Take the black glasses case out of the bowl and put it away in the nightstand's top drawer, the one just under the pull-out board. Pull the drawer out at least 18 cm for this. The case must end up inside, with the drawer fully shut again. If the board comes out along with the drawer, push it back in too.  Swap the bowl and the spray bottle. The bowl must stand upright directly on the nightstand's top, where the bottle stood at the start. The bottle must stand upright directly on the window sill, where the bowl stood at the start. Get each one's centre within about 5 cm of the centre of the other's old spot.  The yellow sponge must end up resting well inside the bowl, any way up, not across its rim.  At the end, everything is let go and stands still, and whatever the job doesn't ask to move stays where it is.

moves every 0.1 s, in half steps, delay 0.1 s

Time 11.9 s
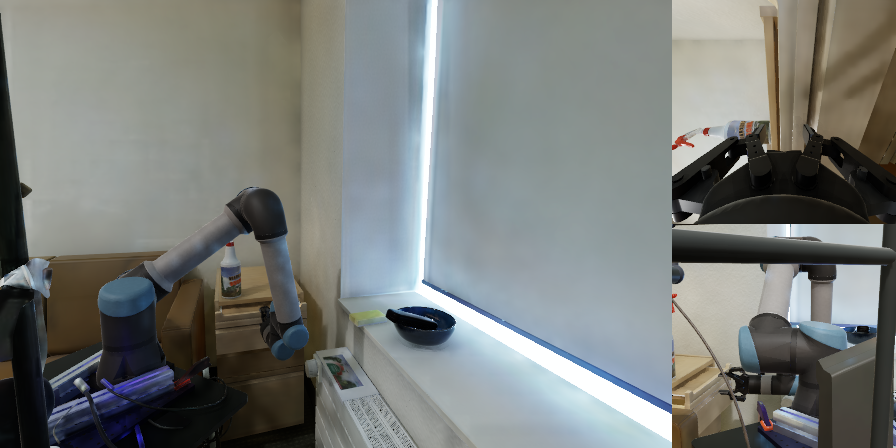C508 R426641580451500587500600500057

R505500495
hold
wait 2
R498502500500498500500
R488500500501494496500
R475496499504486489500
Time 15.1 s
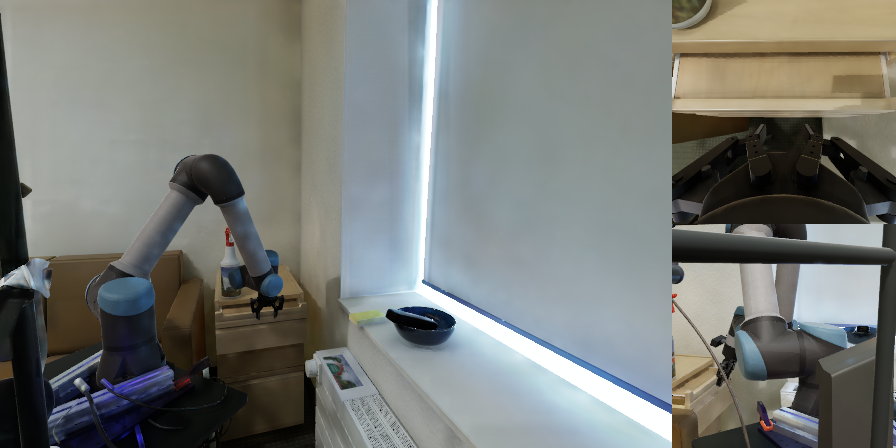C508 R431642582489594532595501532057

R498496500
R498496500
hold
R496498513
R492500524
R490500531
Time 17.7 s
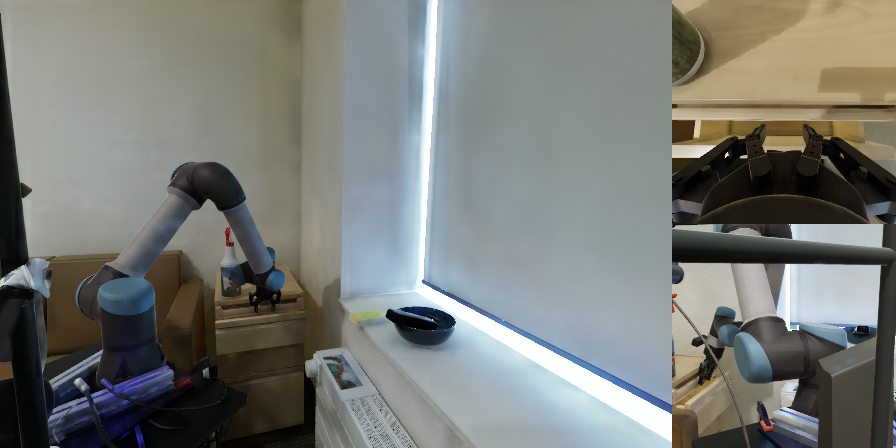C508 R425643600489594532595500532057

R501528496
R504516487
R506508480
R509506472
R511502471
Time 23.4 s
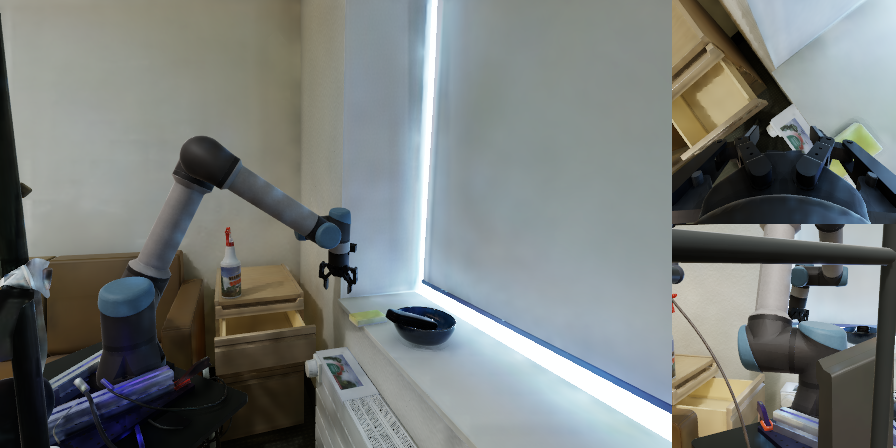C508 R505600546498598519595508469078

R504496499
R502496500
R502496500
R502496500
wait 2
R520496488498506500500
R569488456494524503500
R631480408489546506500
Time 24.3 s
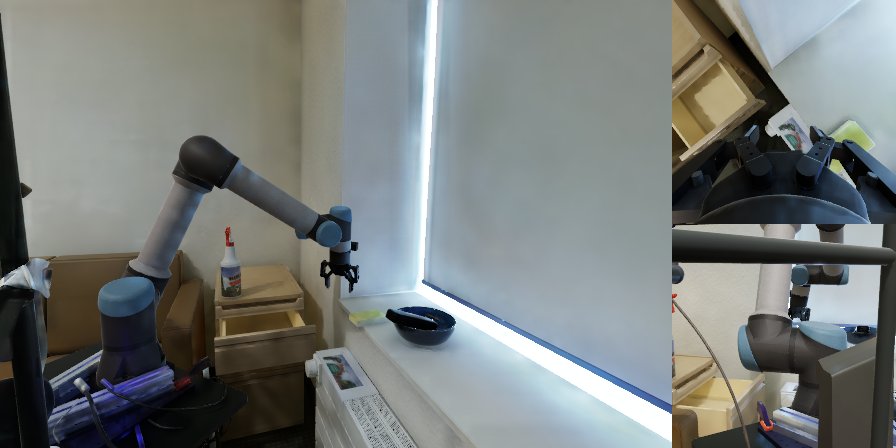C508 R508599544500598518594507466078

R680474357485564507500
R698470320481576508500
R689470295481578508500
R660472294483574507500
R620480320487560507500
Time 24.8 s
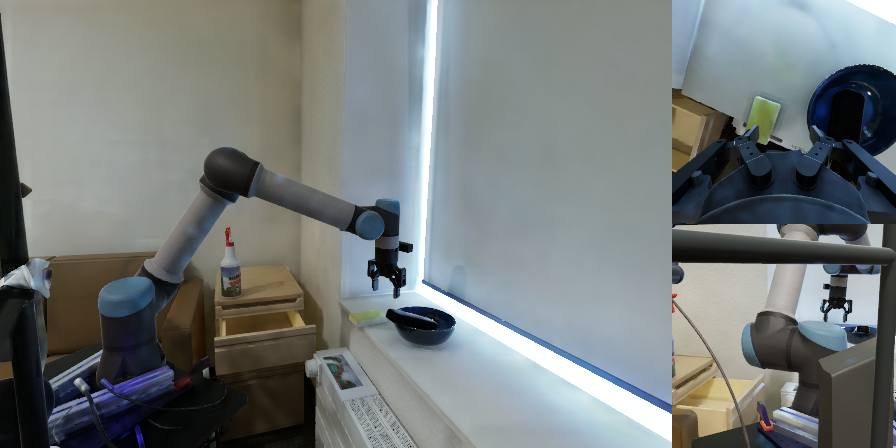C508 R547591508501600505564503423078

R571490381491540504500
R528502446494518503500
R506508487
R500508500
R500508500
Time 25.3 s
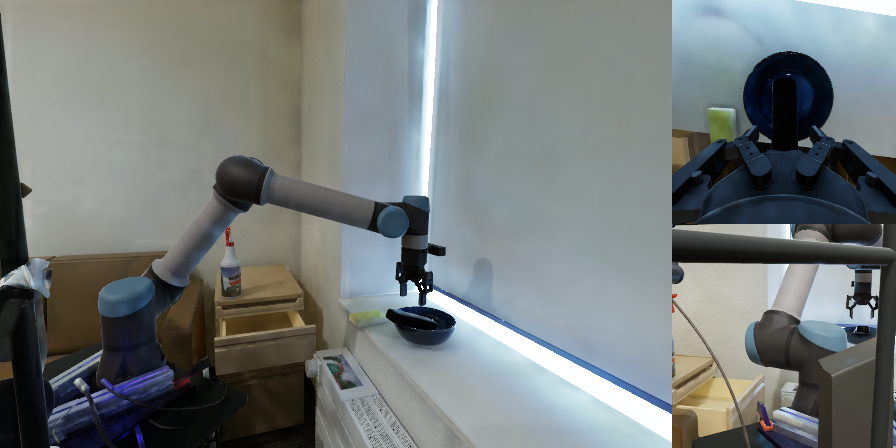C508 R560587488500600500544499410078

R500508500
R500508500
R500506500
hold
hold
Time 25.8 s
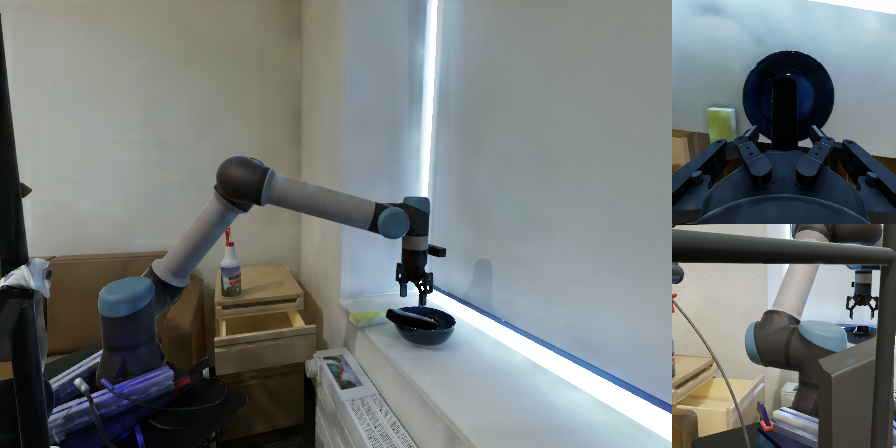C508 R560588488500600500544500410078

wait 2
R504512501
R509522502
R509522502
R505522503
R500524502
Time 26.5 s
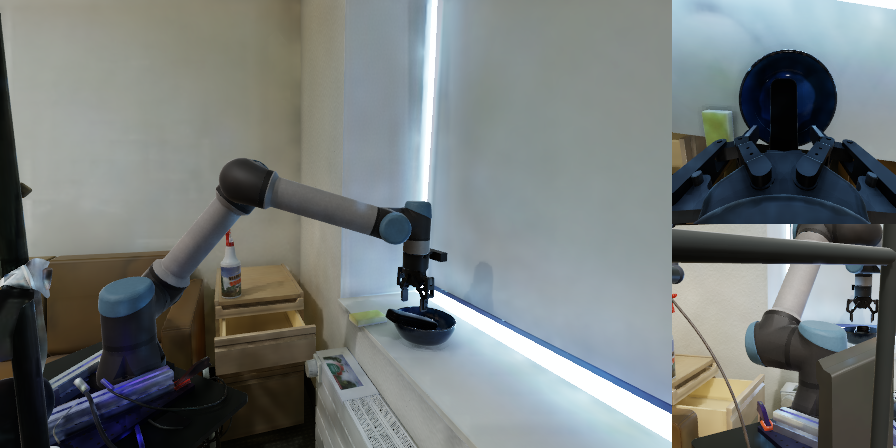C508 R561592488500600500544500410078

R500532502
R498534502
R498536502
R498534502
R498532502
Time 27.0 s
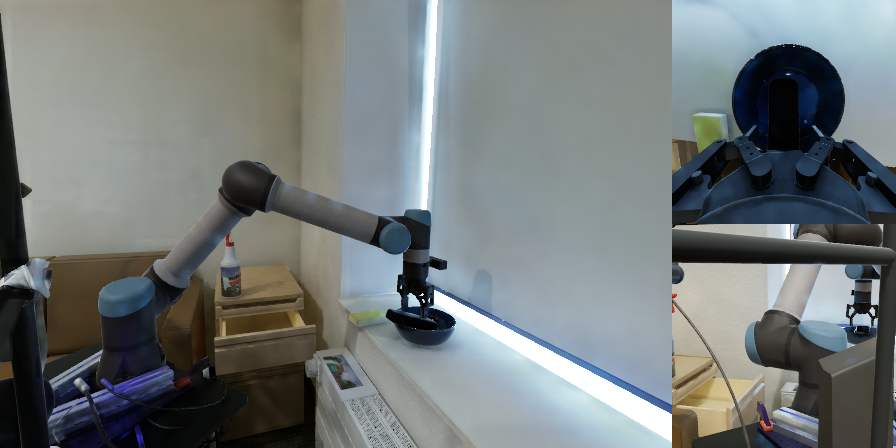C508 R561598489500600500544500410078

R498530502
R496520501
R496518501
R496516503
R498514502500500500460
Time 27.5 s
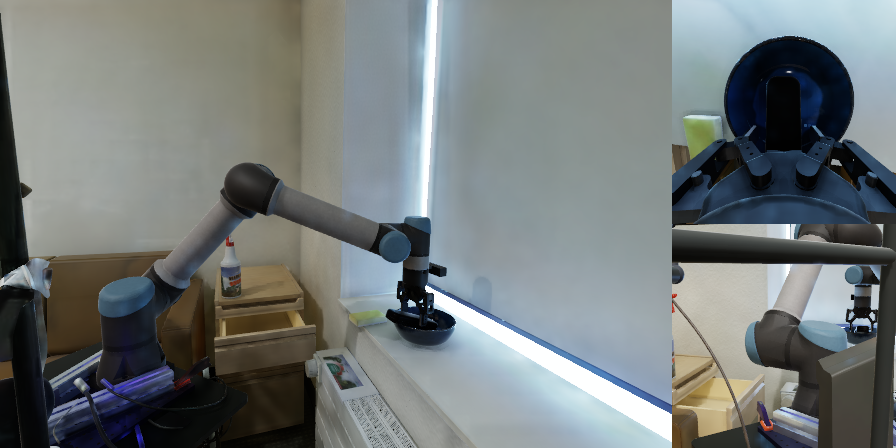C508 R561603489500600500544500410078

R498510502500500500460
R498506500500500500460
R498506500500500500460
R496504501500500500460
R496504501500500500460
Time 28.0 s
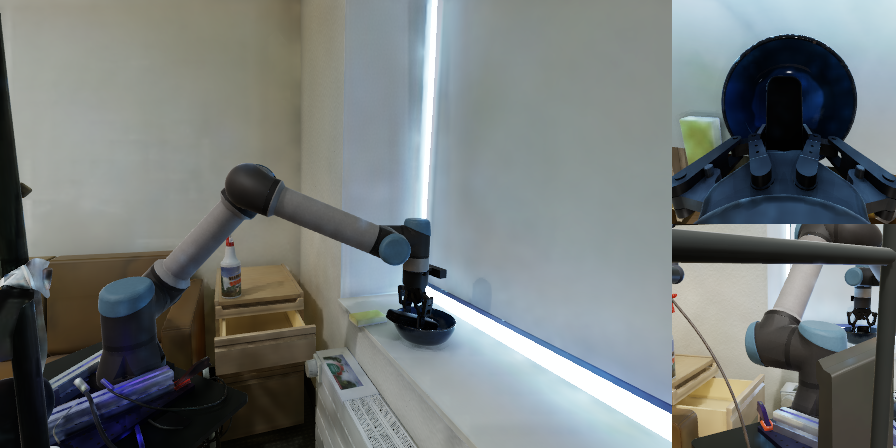C508 R562604489500600500544500410052

R496498501500500502460
R496492501
R498482500
R500472500
R500462500
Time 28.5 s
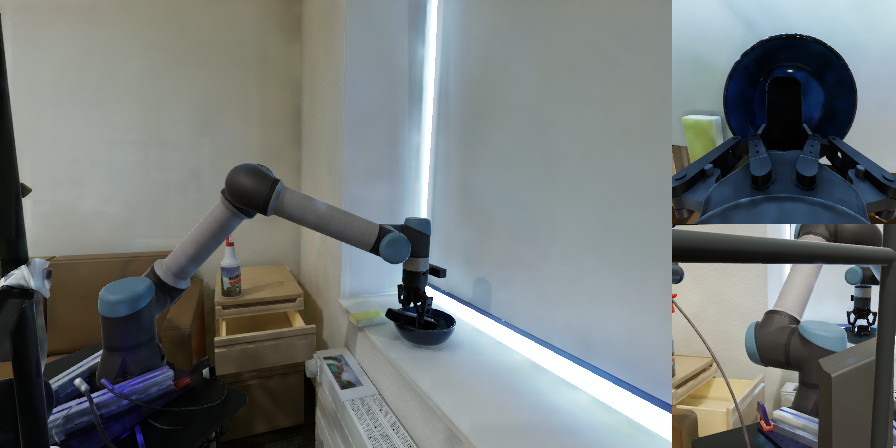C508 R561603489499600500544500410052

R500458500
R502468500
R504480501
R502488500
R502490500
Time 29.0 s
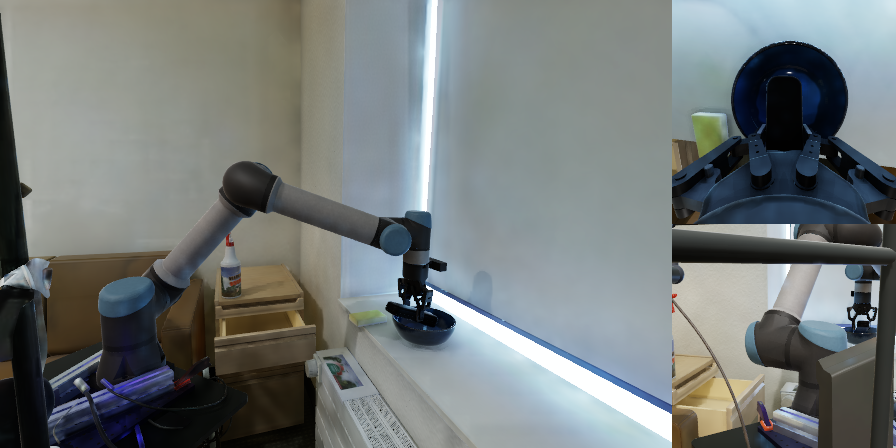C508 R561599489499600500544500410052

R502490500
R502490502
R502492500
R502494500
hold
hold
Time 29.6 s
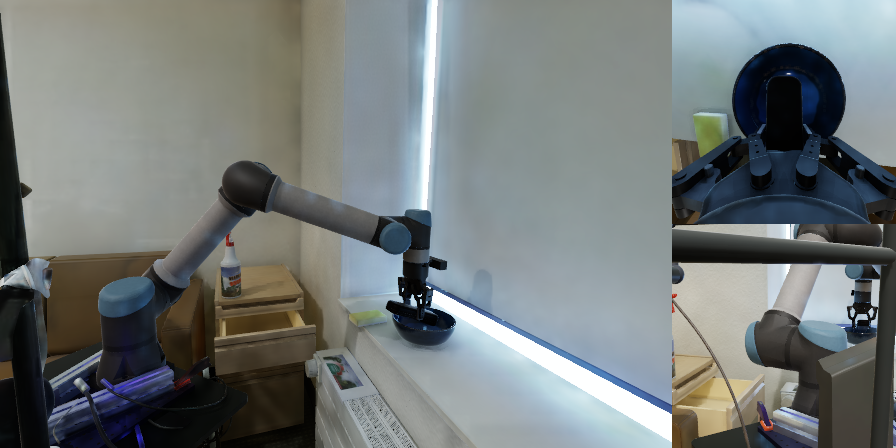C508 R561598489499600500544500410052

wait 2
R488490502
R457464508500498498490
R409432515499496496490
R364408522501496494490
R329402523501496494490
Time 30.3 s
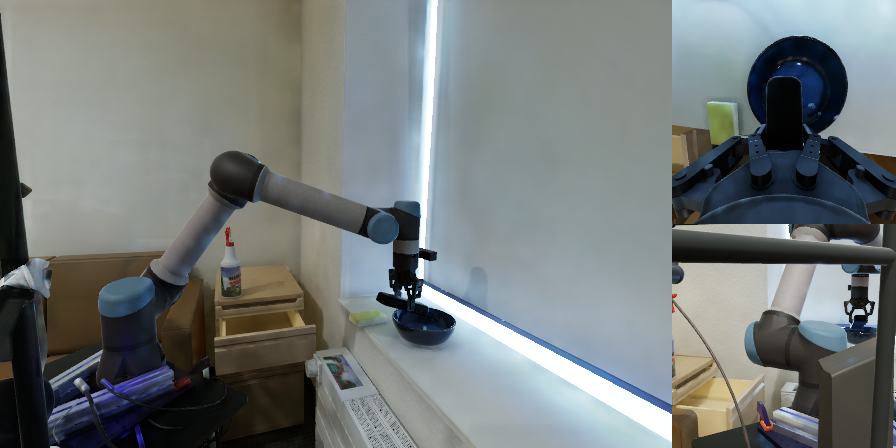C508 R551589490501600500545499411052

R308410520499496494490
R303428515499496494490
R315452511499496494490
R349472507
R401490505
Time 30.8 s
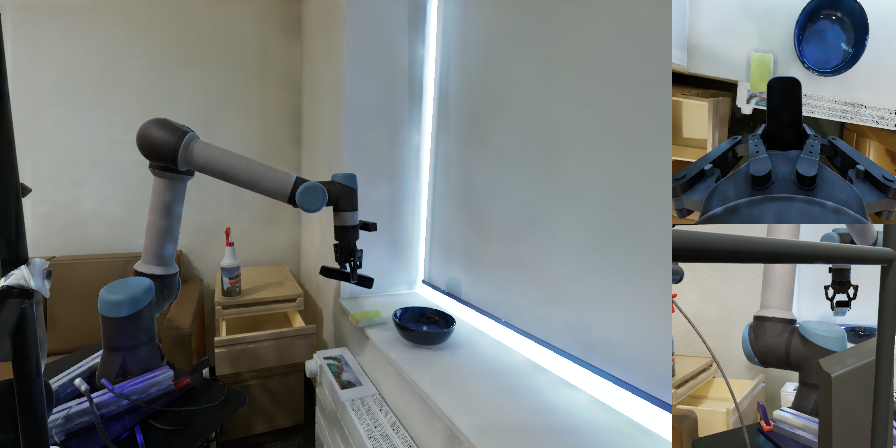C508 R509572494506600500548497412052

R458500502
R488504500
R498506500
R498506500
R498506500
R498506498
R498506500
R500504500
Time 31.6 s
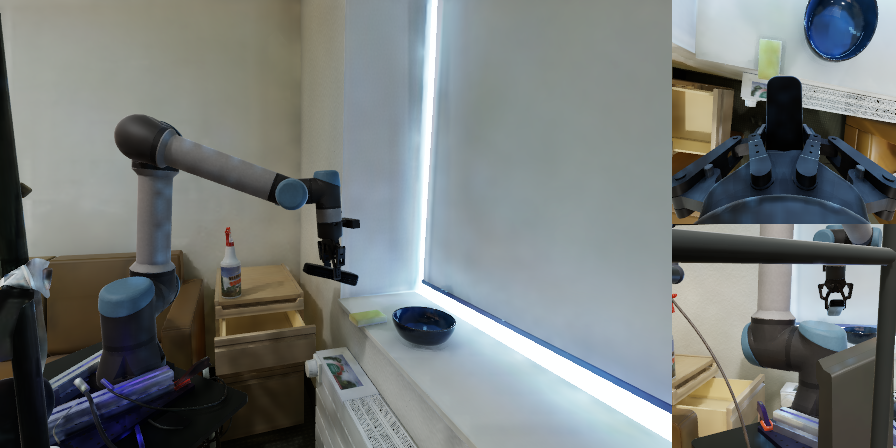C508 R500570494506600500548497412052

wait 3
R501506506
R502518522500498498490
R503536548501496494490
R502556575500494492490
R497574600500492492490
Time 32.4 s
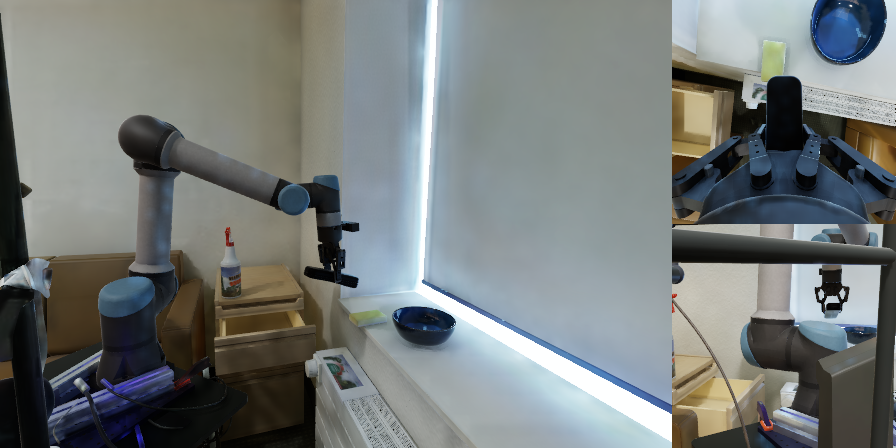C508 R501575500509600500549496413052

R487588623502492489490
R472600640504490487490
R454608653506490487490
R435614659506488487490
R413616661508488486490
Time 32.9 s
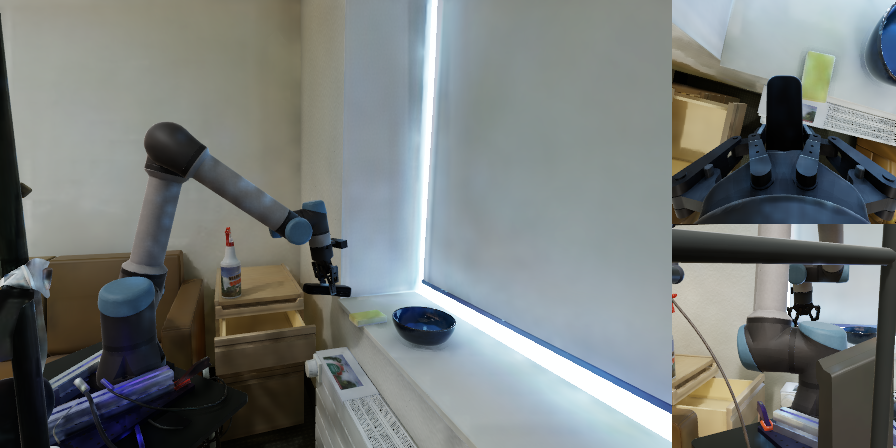C508 R495596530518598503555493417052

R394618657510488486490
R376614648512488488490
R361610635512488490490
R351600616513488491490
R348592598515488491490
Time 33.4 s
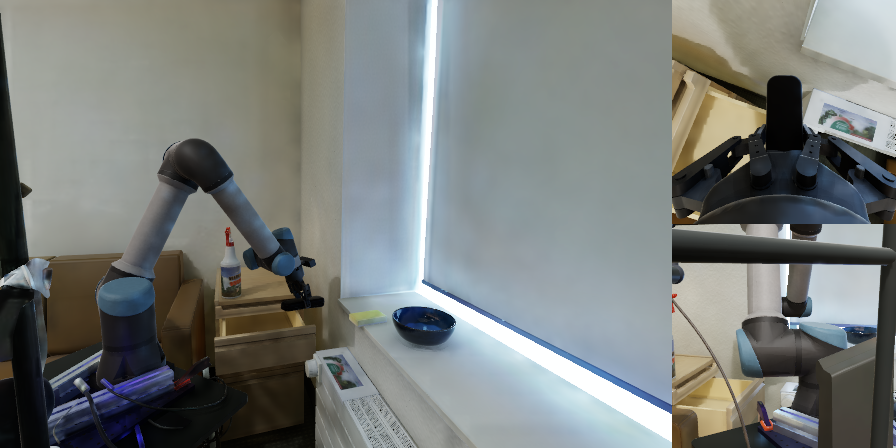C508 R469622564527595514562494422052

R350580580515490493490
R361570561513490493490
R376558544511492496490
R396546530510494498490
R420532519508496498490
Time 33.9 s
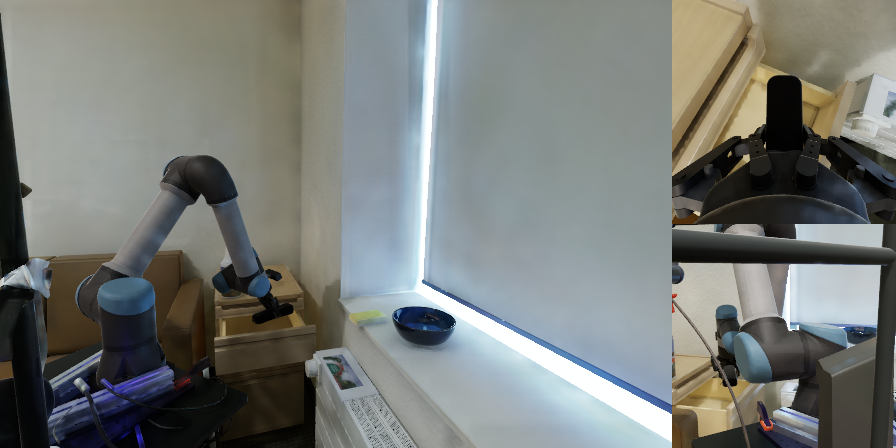C508 R437638580531591526568498426052

R451518511
R478508504
R494502501
hold
hold
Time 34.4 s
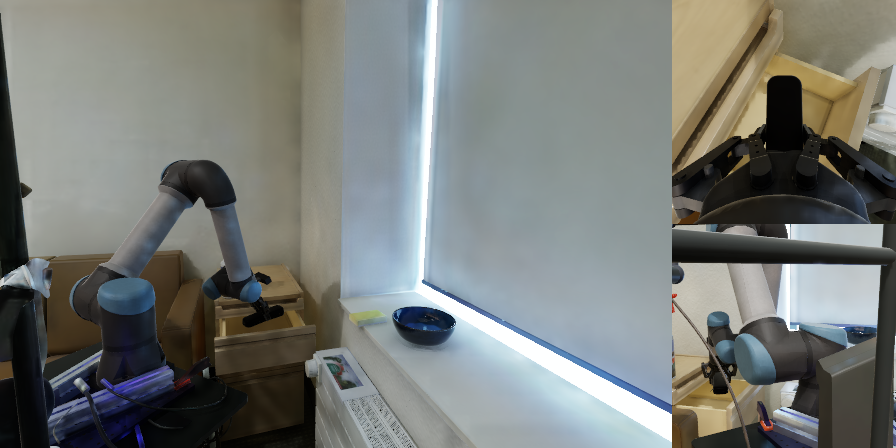C508 R429642582531591529569500427052

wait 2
R502516502
R503556506
R503604506
R503634504
R500630498
R499594496
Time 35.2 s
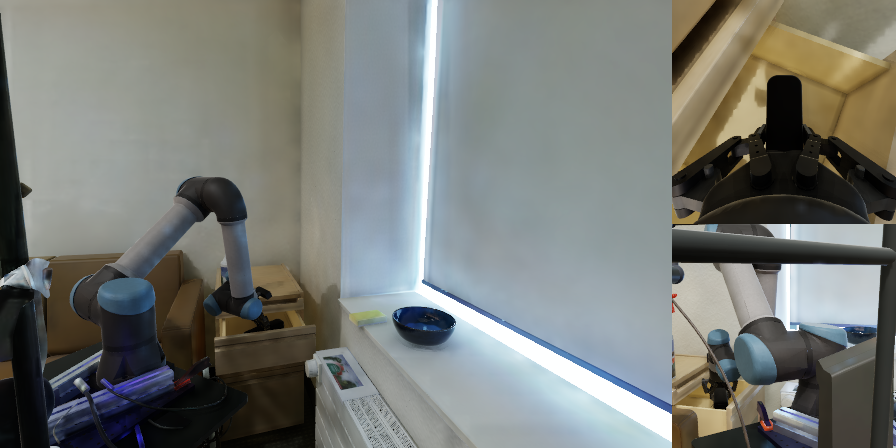C508 R429660583531591529569500427052

R499544496
R502510500
R503498504
R503498504
R503498504
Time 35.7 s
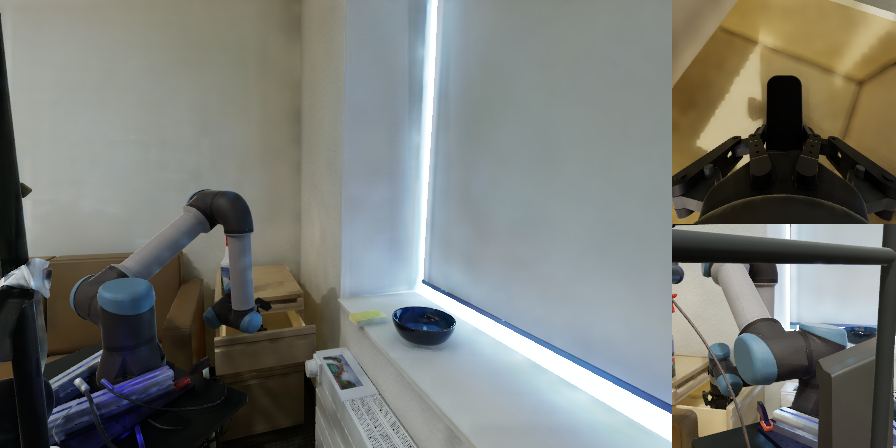C508 R429669582531591529569500427052

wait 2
R502504500
R502510500
R500514500
R500514502
R500512500
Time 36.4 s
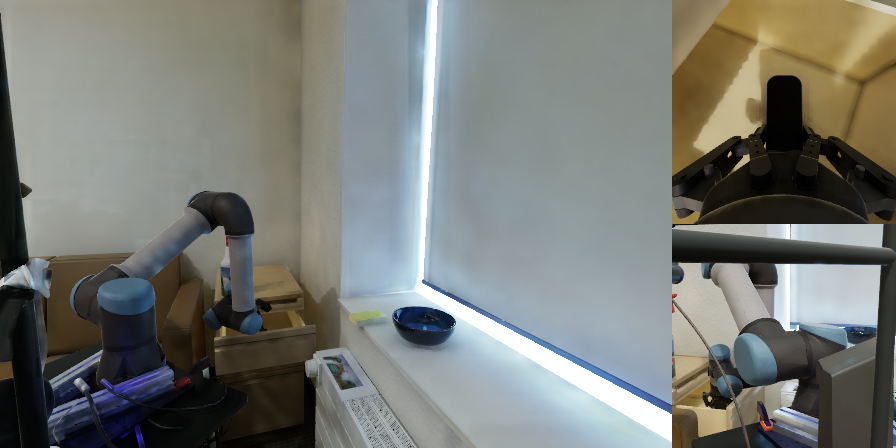C508 R429671582531591529569500427052

R500510500
R500510500
R500508500
R500506500
R500502500500500500518
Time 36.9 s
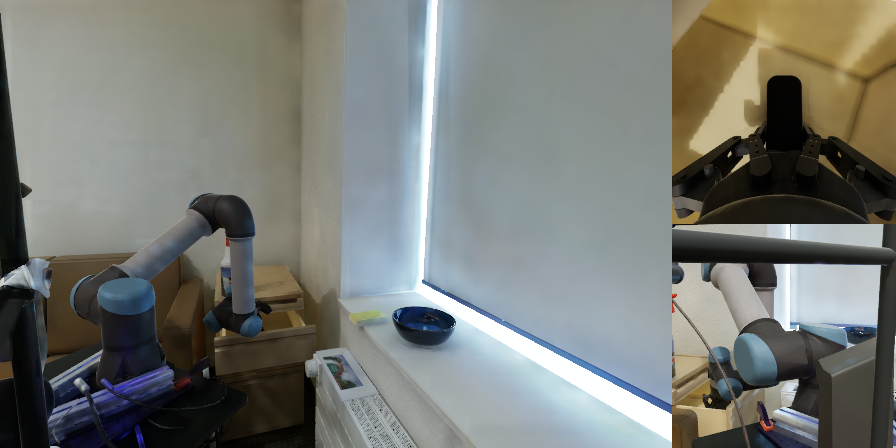C508 R429673582531591529569500427052

R500502500500500500518
R500498500500500500518
R500498500500500500513
R500486500
R500474500
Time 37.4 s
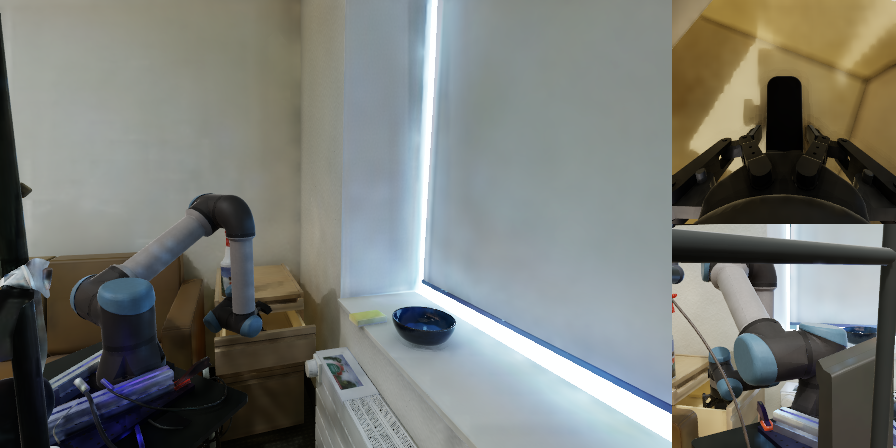C508 R429673582531591529569500427070

R500476500
R500488500
hold
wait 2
R502492498500496500500
R507476497498490502500
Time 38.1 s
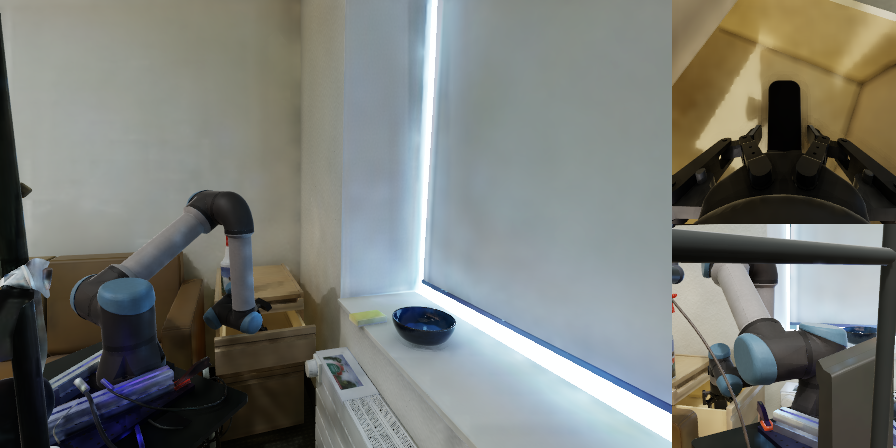C508 R429670582531591529569500428070

R515452493494480503500
R522430488494472503500
R524412479494464501500
R523402473496458501500
R520398468496456501500
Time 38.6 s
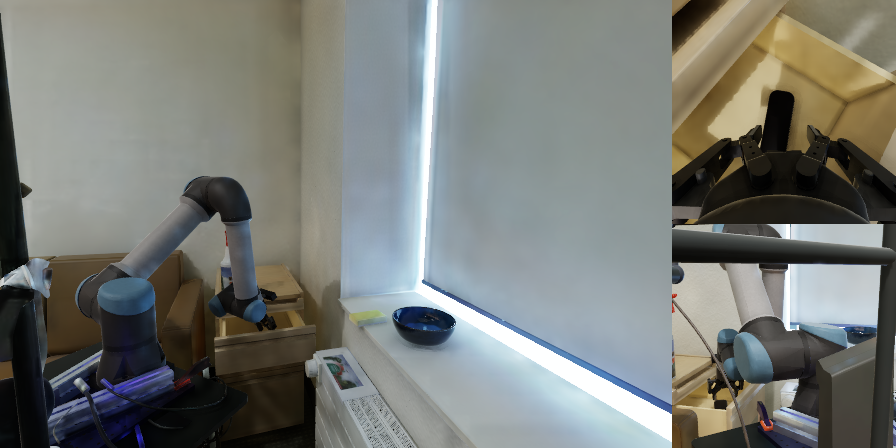C508 R433656579523592531582499443070

R516402464498458502500
R511410463500462500500
R506422466502466500500
R501440473502472500500
R501464484502482500500
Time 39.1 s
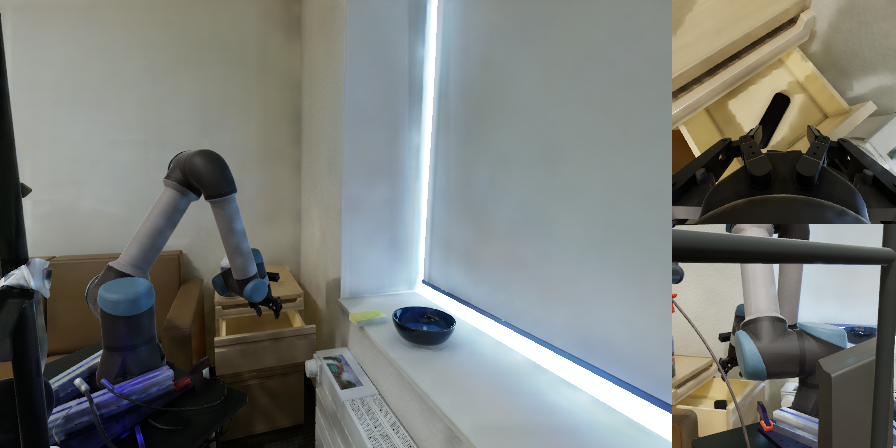C508 R436636571512593536596499471070

R500484492500492500500
hold
hold
hold
hold
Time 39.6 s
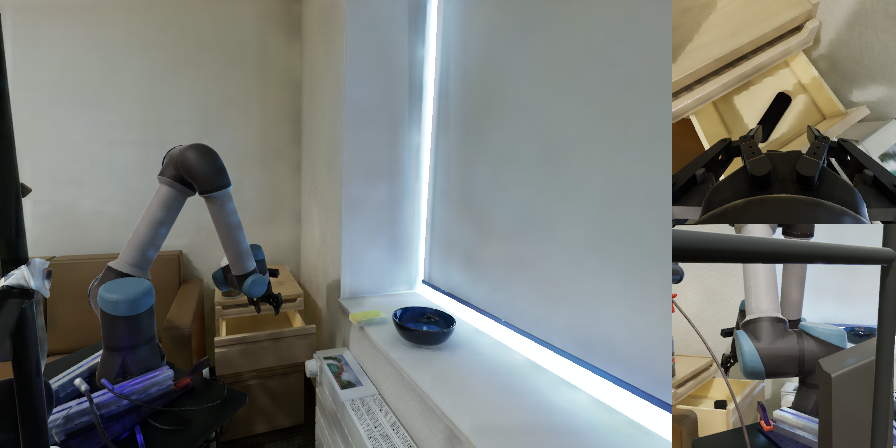C508 R435632570510593537597499476070

R502502498
R506508489498492498500
R513514473496482499500
R518522458492474500500
R520528447492468502500
R520530443492464502500
R519530439494460503500
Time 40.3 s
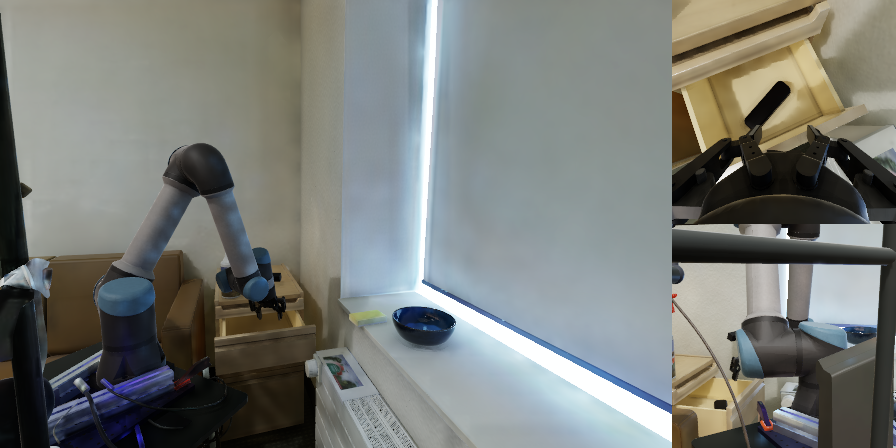C508 R439636562505594534600497493070

R515530438496460503500
R511528441499460504500
R508524446501464504500
R505520454501470504500
R503516465503478504500
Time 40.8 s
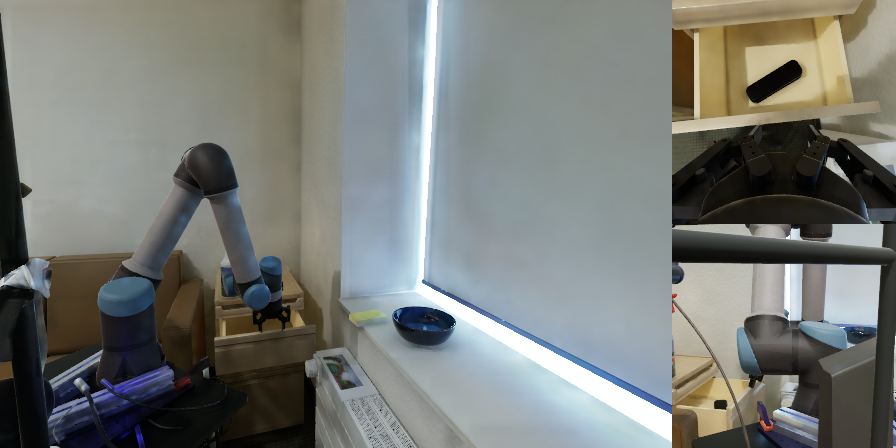C508 R443641549493594532597499524070

R500510478500486502500
R498506488500494502500
R495504497
R496504499
R496504499
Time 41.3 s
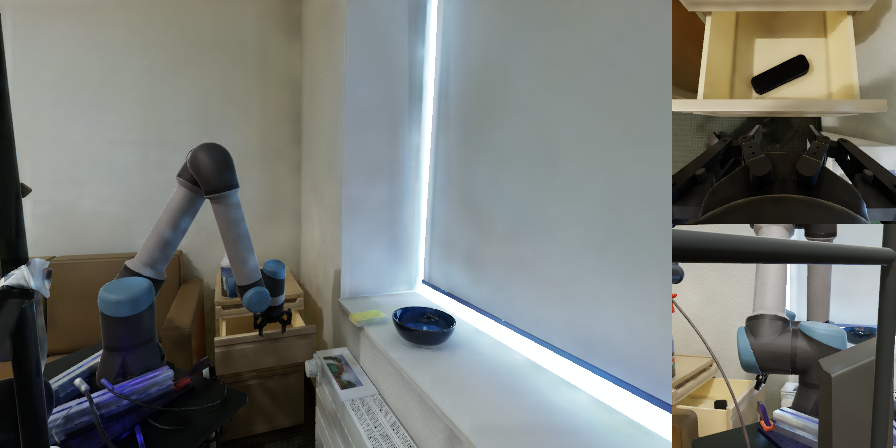C508 R444643545489594532595500532070

R498504498
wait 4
R497510507
R494520513
R494526520
R496522519
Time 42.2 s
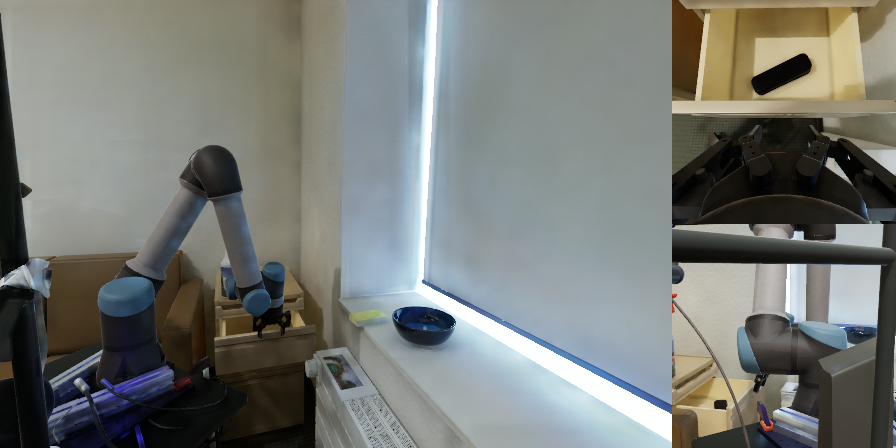C508 R442645547489594532595500532070

R496512521
R495504525
R493500530
R492500532
R490500532
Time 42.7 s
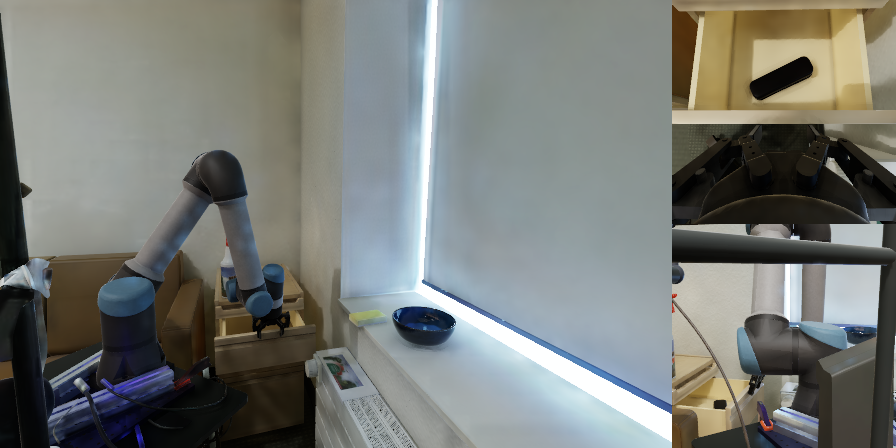C508 R441648552489594532595501532070

R490498534
R490498534
R490498534
R492500530
R492500530
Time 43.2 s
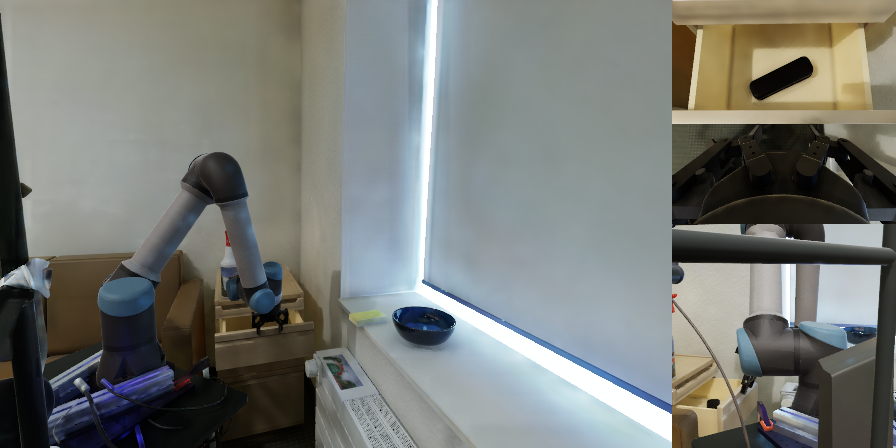C508 R438648559489594532595500532070

R492500530
R490498532
R490498532
R490498534
R490500534
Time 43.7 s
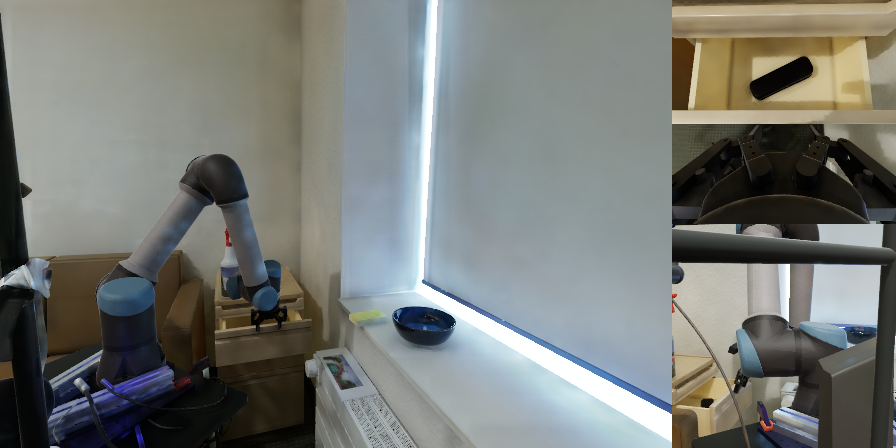C508 R436648565489594532595500532070

R492500530
R492500530
R492498532
R490498534
R490498534
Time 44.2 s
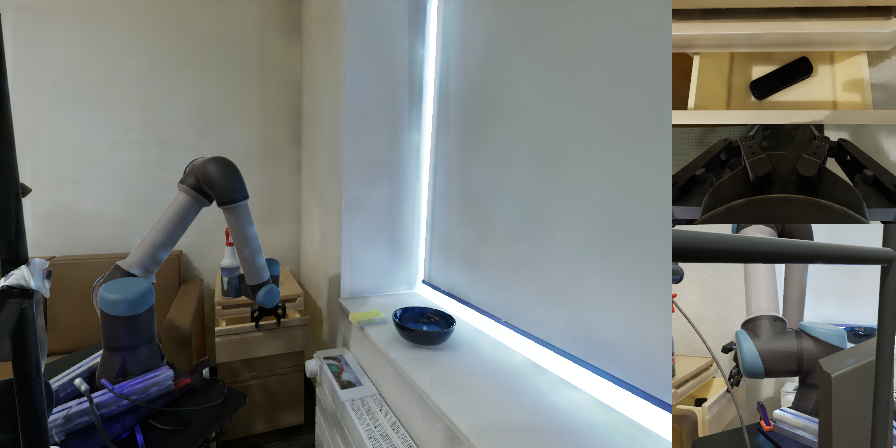C508 R434648572489594532595500532070

R490500532
R490500534
R492500530
R490498531
R490498531
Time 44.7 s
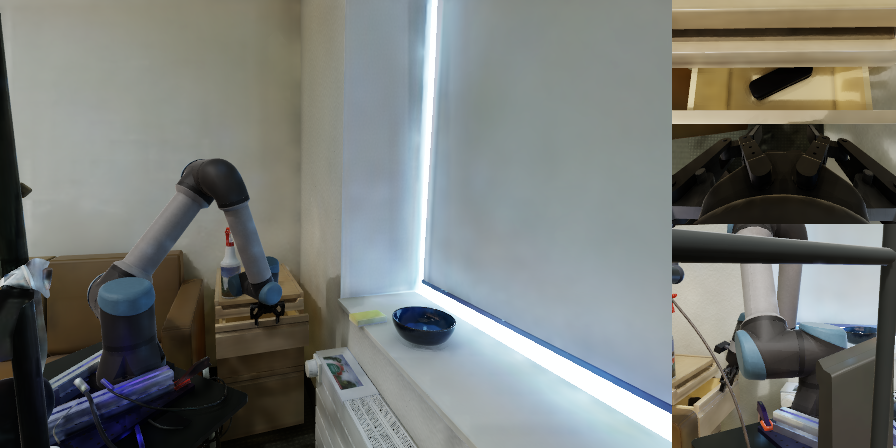C508 R432648579489594532595500532070

R490498534
R490500534
R490500534
R488500533
R490498531
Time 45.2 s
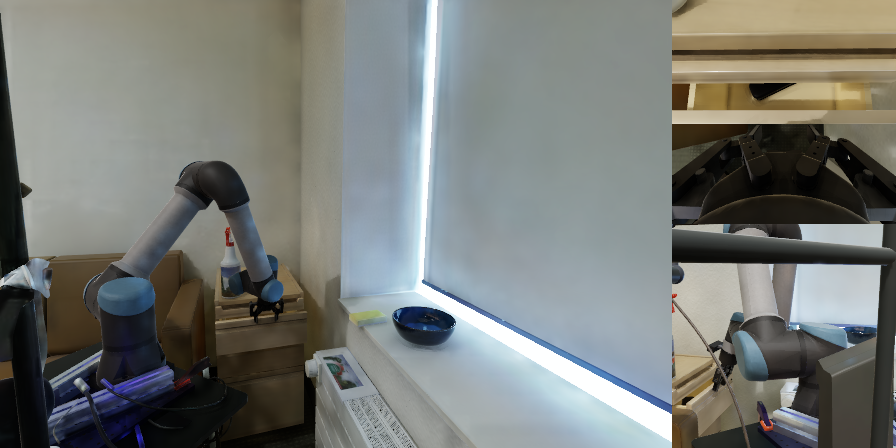C508 R429648586489594532595500532070

R492498530
R490498532
R490500534
R488500535
R490500532
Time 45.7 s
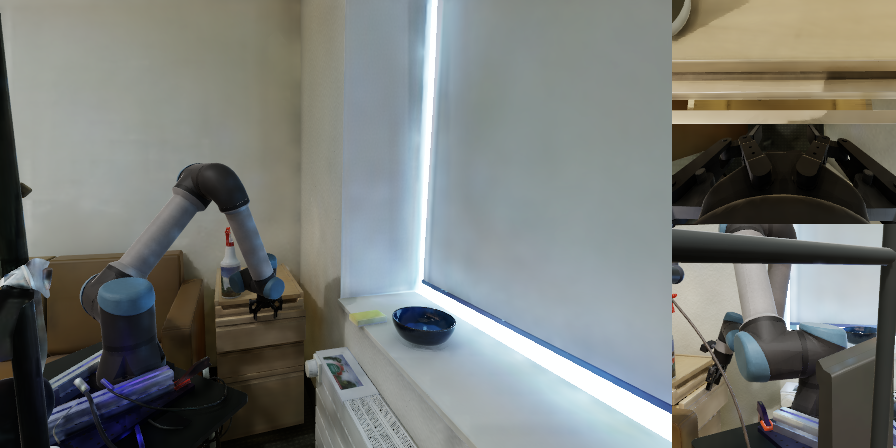C508 R427648592489594532595500532070

R488498533
R490498531
R491498528
R492500524
R494500522
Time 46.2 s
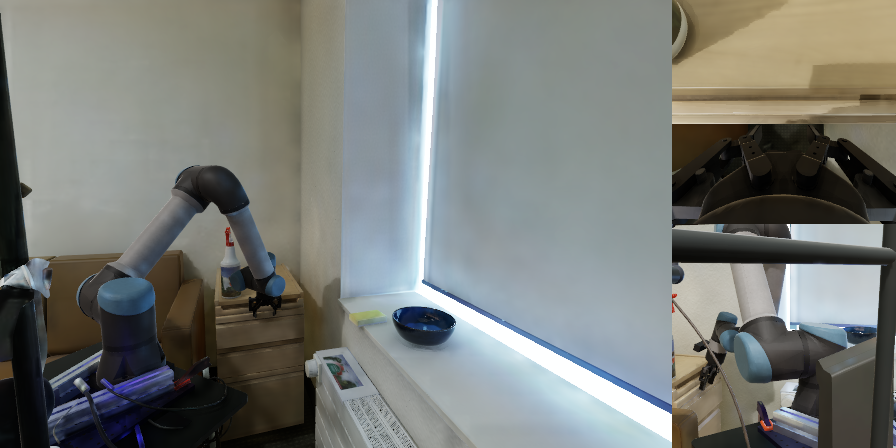C508 R425648599489594532595500532070

R494500520
R496498513
R497498507
R502494498
R505492493
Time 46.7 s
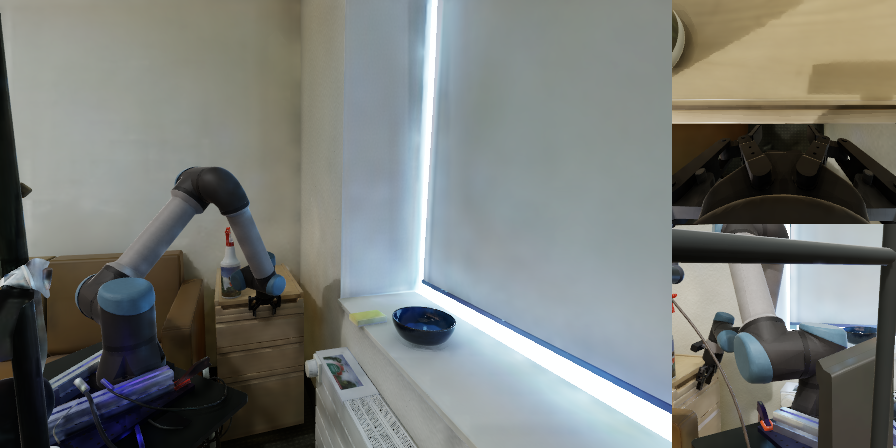C508 R424648601489594532595500532070

R506490489
R504490489
R504490491
R505490493
R505480493502500500478
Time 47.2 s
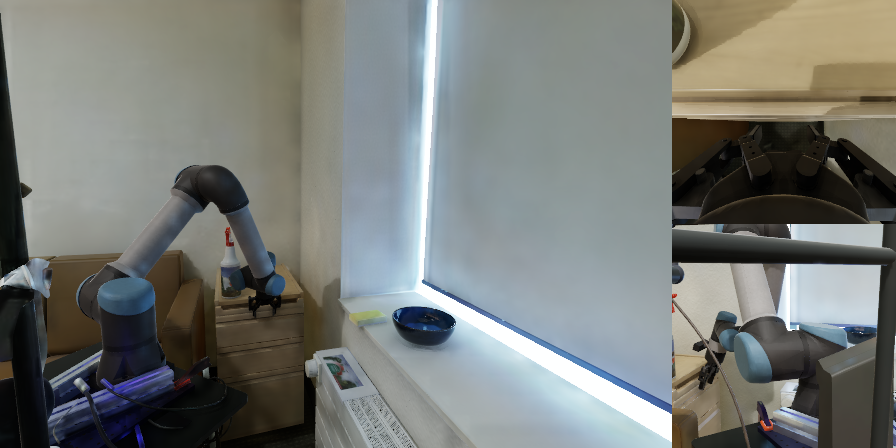C508 R425647598489594532595501532070

R504470491502500500478
R504462491502500500479
R503472495500500498494
R502484498
R502494500
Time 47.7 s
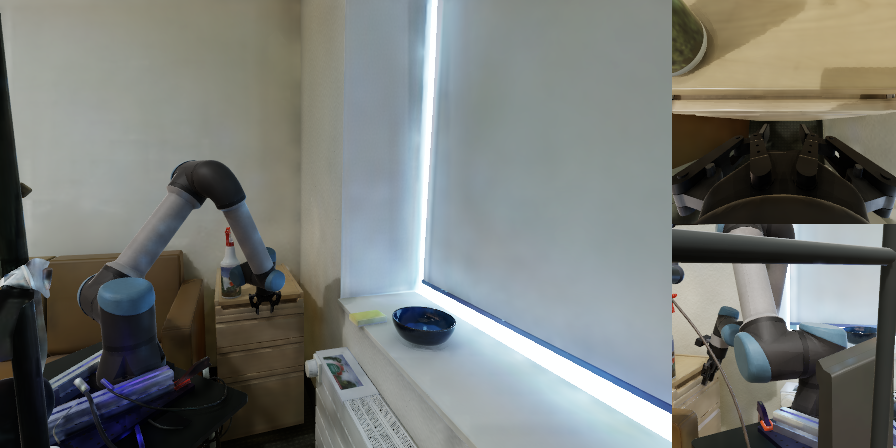C508 R426642597489594532595500532048

R502494502
R502494502
R500494502
R500496502
hold
hold
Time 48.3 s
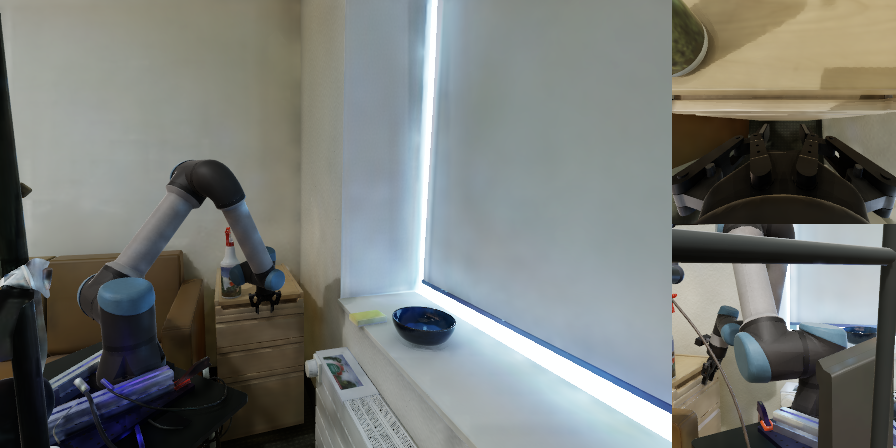C508 R426642597489594532595500532048

hold
R500492502
R500472502
R500442500498502500500
R498412498496502501500
R493386493492502502500
R488364488492502500500
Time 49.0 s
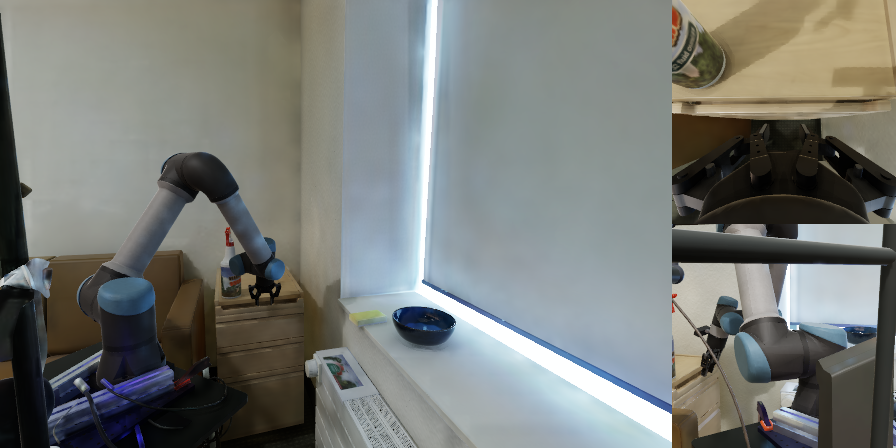C508 R425630596489595530595501531048

R481342477492504500500
R473330464491504498500
R462322450489504498500
R451318436489502498500
R443320423490502500500
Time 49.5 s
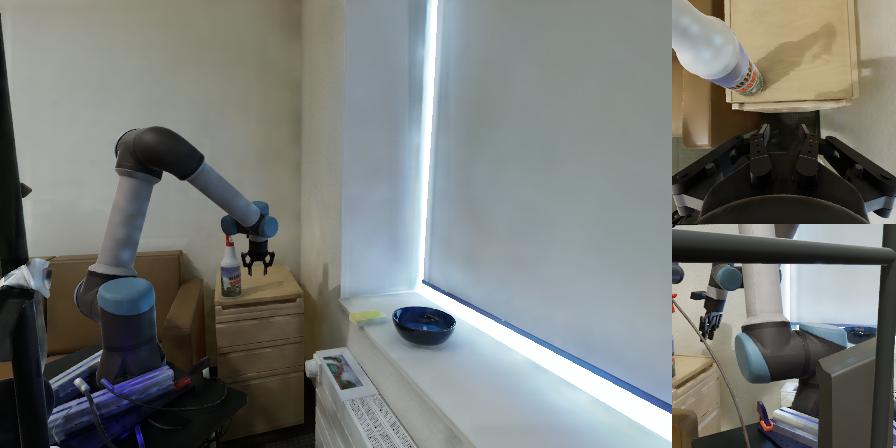C508 R419594588491597523596503528048

R436328410490502500500
R431342403489504498500
R429356397491504498500
R432376399491504498500
R437398404494502499500
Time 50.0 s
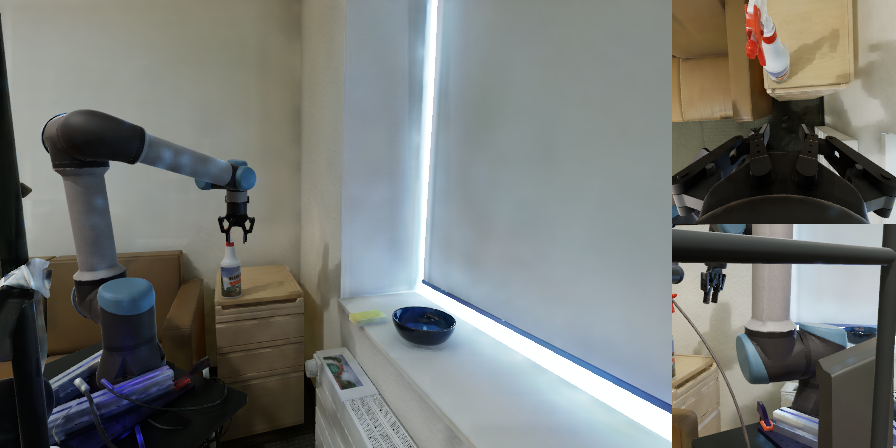C508 R404557567492598515597504526048

R445420417494502499500
R459442437
R474464462
R489486484
R497496496
